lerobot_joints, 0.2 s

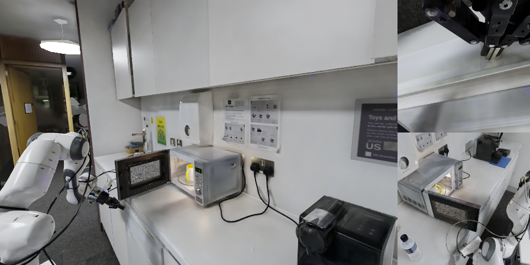R joints 31 37 15 -109 -77 116 -46, 553 304 -87, 60 -53 -59, 61 79 -9, 0. Camera -89 -780 556, 80 58 -15, 59 -81 -2
{"j1.pos": 31.3, "j2.pos": 37.4, "j3.pos": 14.8, "j4.pos": -108.6, "j5.pos": -77.1, "j6.pos": 115.7, "j7.pos": -45.9, "grip.pos": 0}

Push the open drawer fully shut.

{"j1.pos": 31.8, "j2.pos": 40.8, "j3.pos": 13.6, "j4.pos": -103.5, "j5.pos": -78.3, "j6.pos": 115.0, "j7.pos": -47.9, "grip.pos": 0}
